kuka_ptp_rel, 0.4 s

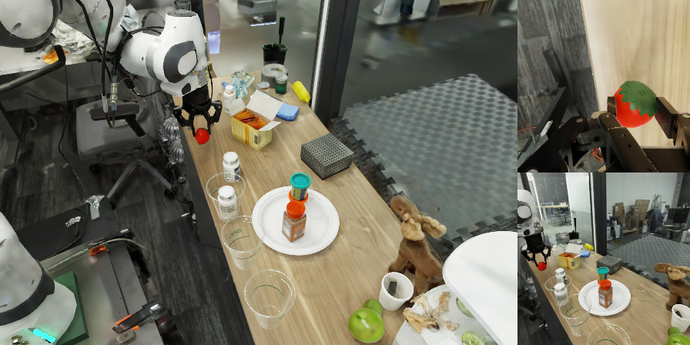R joints 27 21 5 -119 -5 140 142, 503 313 81, 2 0 -100, 95 -30 2, 38. Camera 251 -506 742, 34 62 -70, 88 -48 0

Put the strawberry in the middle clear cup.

PTP_REL {A1 -6.26, A2 -12.43, A3 -2.21, A4 -9.42, A5 1.91, A6 -2.89, A7 -23.66}
GRIP(0.1)
